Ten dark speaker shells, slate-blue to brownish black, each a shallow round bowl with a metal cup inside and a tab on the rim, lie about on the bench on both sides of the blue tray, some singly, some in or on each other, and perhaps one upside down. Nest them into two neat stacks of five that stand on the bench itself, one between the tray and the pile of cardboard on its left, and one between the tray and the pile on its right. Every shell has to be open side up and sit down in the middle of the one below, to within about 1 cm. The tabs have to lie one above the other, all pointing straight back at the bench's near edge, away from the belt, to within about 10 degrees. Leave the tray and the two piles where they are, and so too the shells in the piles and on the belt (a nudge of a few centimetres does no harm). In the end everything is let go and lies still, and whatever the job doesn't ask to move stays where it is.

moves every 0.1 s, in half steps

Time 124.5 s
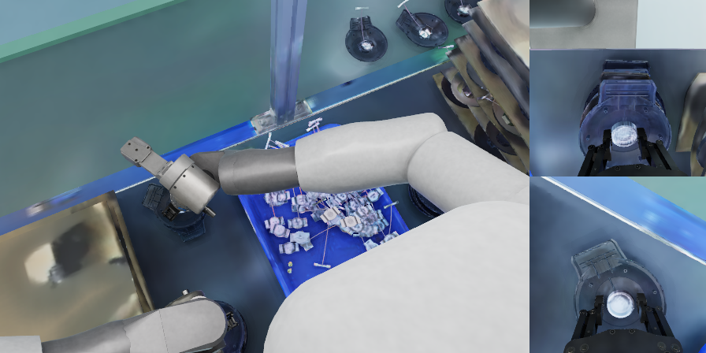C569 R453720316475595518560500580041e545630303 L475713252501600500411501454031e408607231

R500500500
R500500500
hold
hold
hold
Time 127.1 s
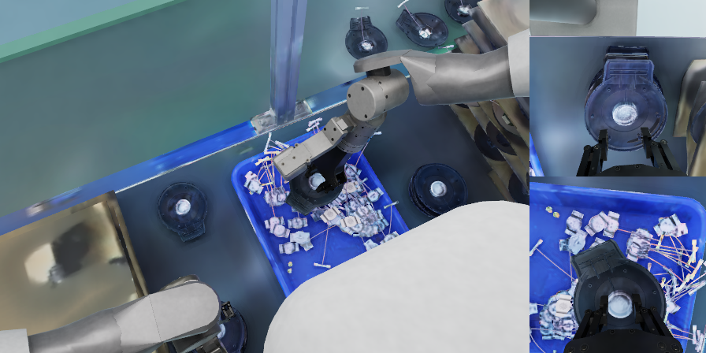C569 R526702320475595482442500581029e606592317 L474707257501600499412500453040e408604231

R639494518501442498490e581490463 L457496620503490503500
R637494518500444500490 L453508636504488501500
R637494518500442500490 L453512636504488501500
R636494520500442500490 L451514634502488501500
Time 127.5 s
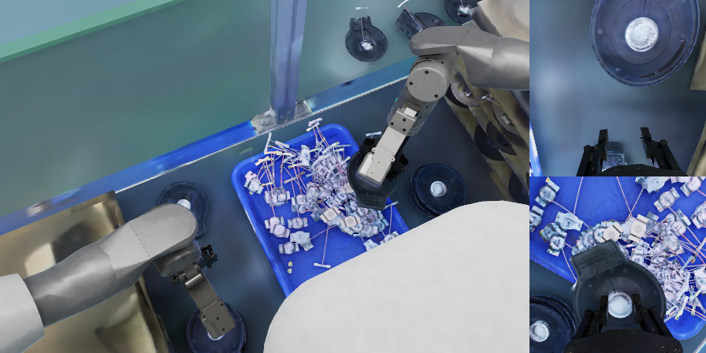C569 R553701323485595473412500547029e619591310 L465709282500600499415500447040e411603238

R635494517501442498490e557510458 L454514632502488501500
R637494518501442498490e556516456 L452516632502486501500
R632494514499442502490 L456518629502488501500
R608496510500456500490 L463514604501490503500
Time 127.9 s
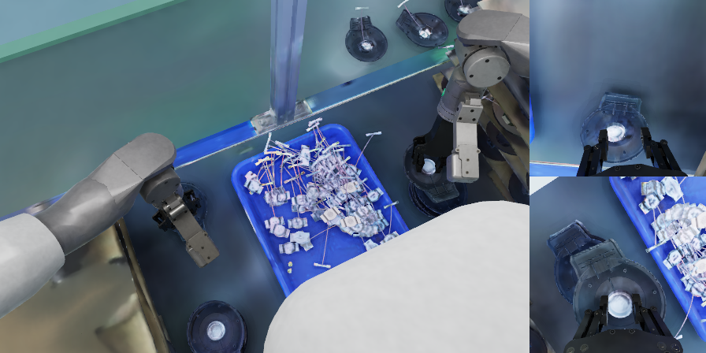C569 R580700326499595469400500505029e628592303 L457711308500600500420500441040e417604249

R578496509500470500490 L472510577499492502500
R539498505500484500490 L485508537
R512498503 L491504512
L498504499
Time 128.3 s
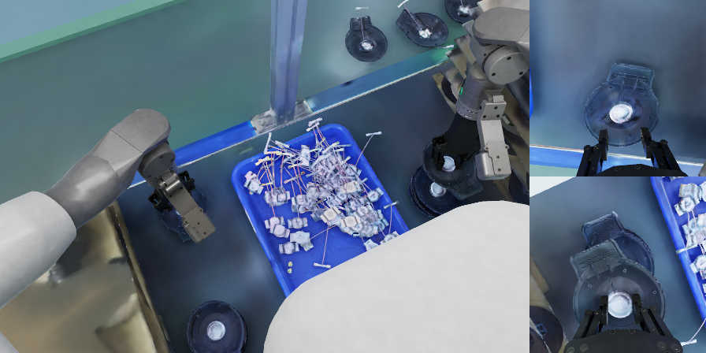C569 R588700327502595469400501495029e630592300 L454712315500600500421500439040e421606253

hold
hold
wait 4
R501524477499502502490 L505526498
R499546454499504502490 L510550496
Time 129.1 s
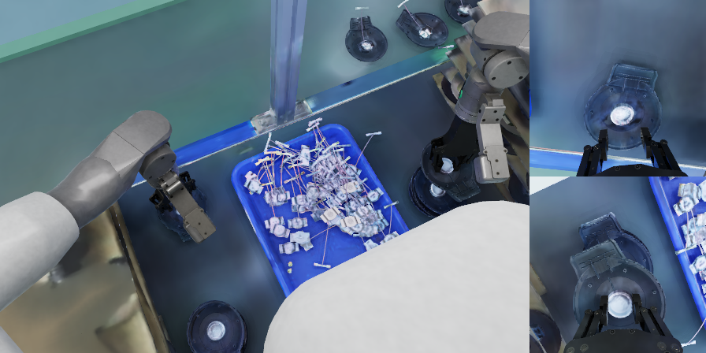C569 R587703325501595470400500496029e631593300 L455715315500600500421500439040e422607253

R502552451 L507552492
R501544466 L500540496
R502530484 L496524499
R500520494 L498516499
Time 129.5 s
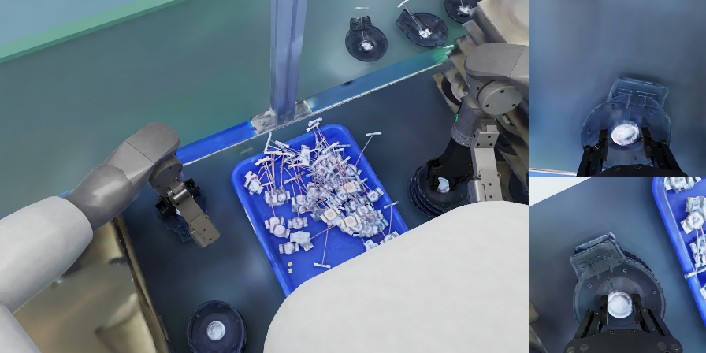C569 R588710319500595469400499497029e631595300 L456722314500600500421500438040e424611255

R500510500500502500514 L498508499502500501474
R500504500501502498512e503508497 L498504499502500501474
R500502500500500500510 L499502497500500500483
L499502497500500500485
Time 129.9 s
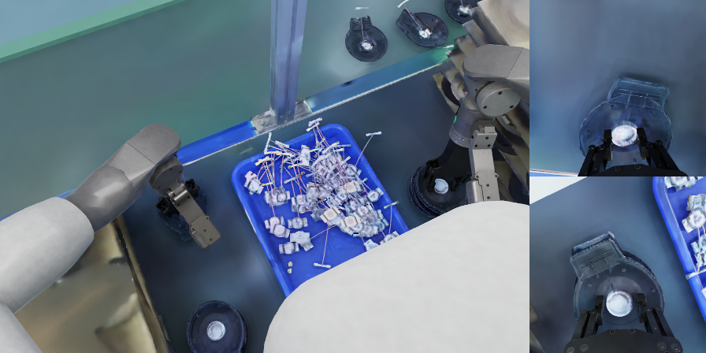C569 R587711319500595469400500498040e631596300 L456723315500600500421500439030e424611255

L499502497500500500485
L499502497500500500485
hold
R500488500 L499488497
R500474500 L499474497
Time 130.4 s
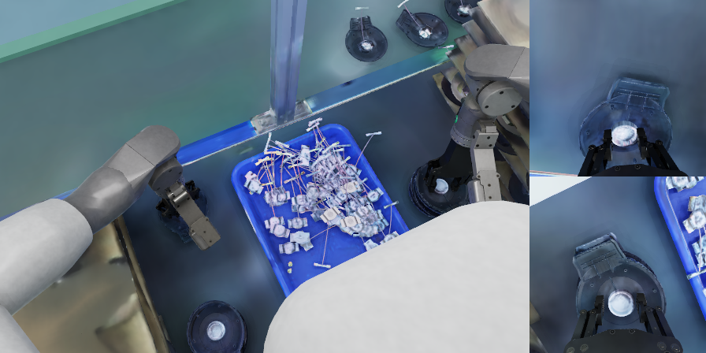C569 R588710319501595469400500498040e632595299 L456722314500600500421500439030e423611254

R497458501 L503466482
R497448501 L511466468
R497450503502500501532 L524462430
R497454503502500501532 L529456404
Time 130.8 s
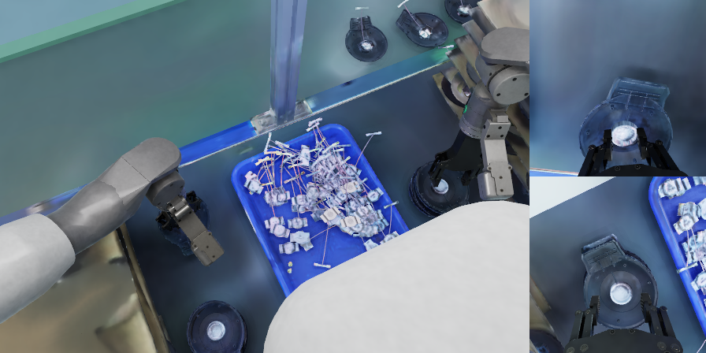C569 R588700319501595469400500498059e635593295 L458715303500600500422500438030e417607248

R495456502502500501521 L531454390
R497456503501500503505 L533454390
R497458501 L533456388
R497458501 L533458388
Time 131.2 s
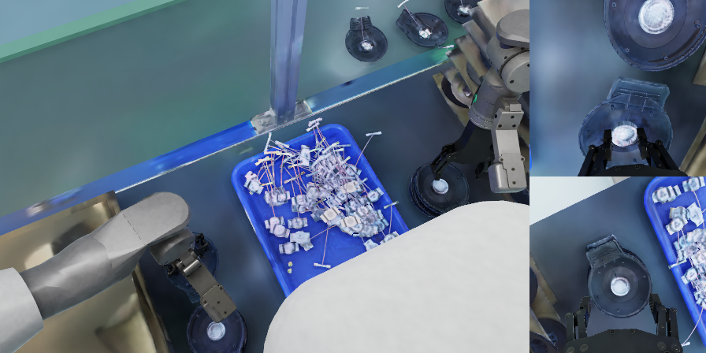C569 R588692319500595469400500498072e638592291 L464707280500600500421500438030e409602236

R496458500 L533462388
R497456503 L534466387
R499466504 L528474408
R497474503 L522480429e493482480
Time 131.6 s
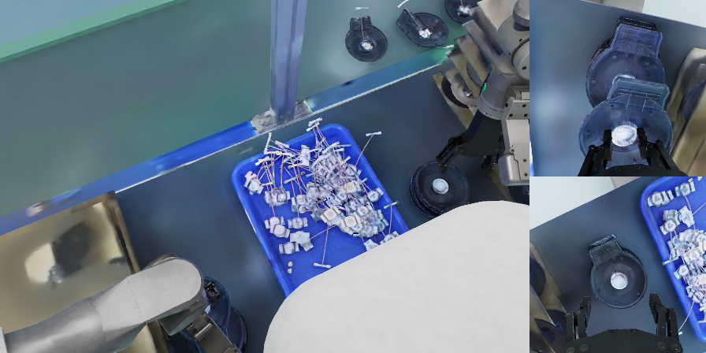C569 R588685319500595469400500498072e639592289 L470701260500600500421500438030e406601227

R498486499 L509488467e498482495
R497494501 L501494492
L499498504
L500498504
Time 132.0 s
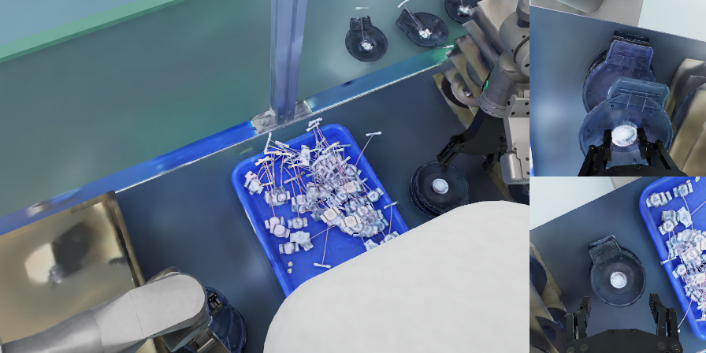C569 R588684319500595470400499498072e640592288 L471701257500600500421500439030e406599226

L500498504
L500498504
hold
L511520487
L526544472500496500490
L525550463
L517544472
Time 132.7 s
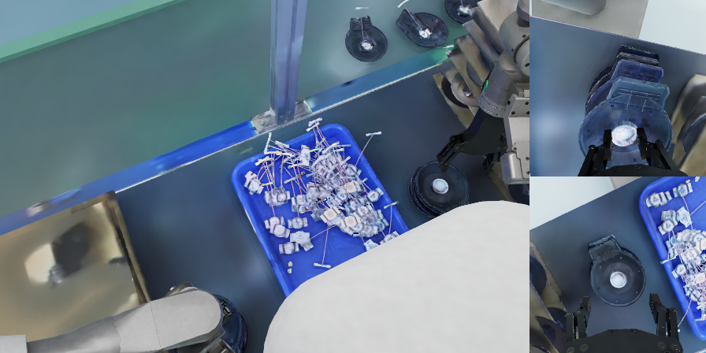C569 R588683319500595470400499498072e640592288 L475707254500600501422501437030e407603230

L506530485
L502520490
L500512496498500499514
L499506497500500500511
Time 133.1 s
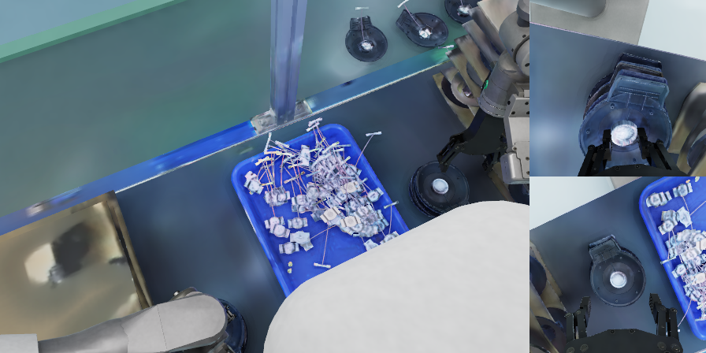C569 R588683319500595470400499498072e640592288 L475711253500600501422501437036e408606231

L499502497499500502509
L500502496
L500502496
hold
